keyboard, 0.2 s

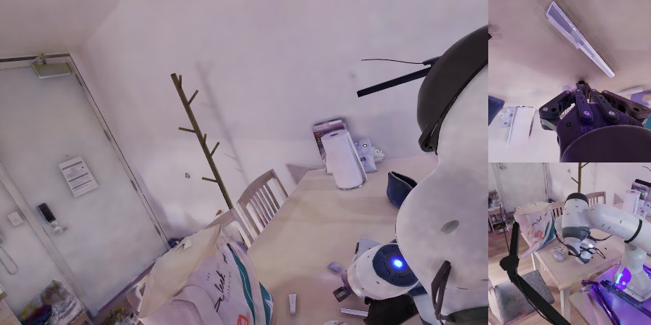R 91 599 594, -15 73 67, -97 2 -24, 15. Camera 624, -9 23 97, 93 36 0

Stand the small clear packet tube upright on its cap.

> f5 x1
